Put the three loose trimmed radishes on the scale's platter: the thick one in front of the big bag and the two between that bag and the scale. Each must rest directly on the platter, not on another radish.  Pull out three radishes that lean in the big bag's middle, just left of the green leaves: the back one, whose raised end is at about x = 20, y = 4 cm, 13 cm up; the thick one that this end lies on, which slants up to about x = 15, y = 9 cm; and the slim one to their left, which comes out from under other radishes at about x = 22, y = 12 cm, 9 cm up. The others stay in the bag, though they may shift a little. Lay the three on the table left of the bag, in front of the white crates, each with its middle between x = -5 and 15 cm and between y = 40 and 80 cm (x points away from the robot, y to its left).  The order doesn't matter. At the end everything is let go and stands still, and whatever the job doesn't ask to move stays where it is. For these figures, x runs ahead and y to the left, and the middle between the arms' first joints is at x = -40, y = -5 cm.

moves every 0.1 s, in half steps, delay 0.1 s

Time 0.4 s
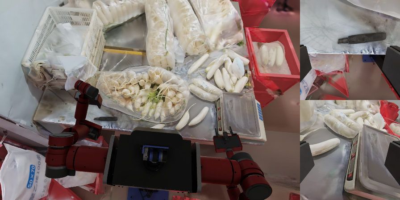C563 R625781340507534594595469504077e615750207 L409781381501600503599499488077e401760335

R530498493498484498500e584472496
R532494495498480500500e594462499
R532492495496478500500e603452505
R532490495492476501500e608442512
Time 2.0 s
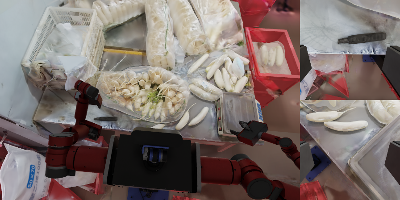C563 R640768339458574552576499565077e680691240 L409781381501600503599499488077e401760335

R495484507479494492500e506446560
R496488504483496494500e501458550
R496490504489496495500e499470534
R496496500492498497500e498484522
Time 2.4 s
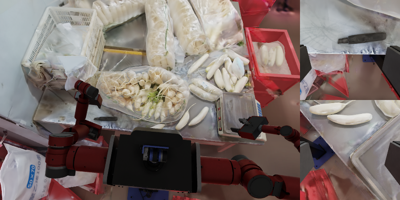C563 R639764341460583539574503567077e682681251 L409781381501600503599499488077e401760335

Re497494510
hold
hold
hold
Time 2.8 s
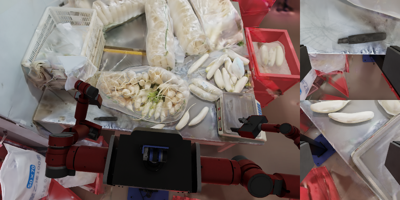C563 R639764341461584537573504568077e682679254 L409781381501600503599499488077e401760335

hold
R506504501500498496500e501496506
R517510508499490488500e500486524
R530518517496480478500e497474551
R541524526495468468500e493466577
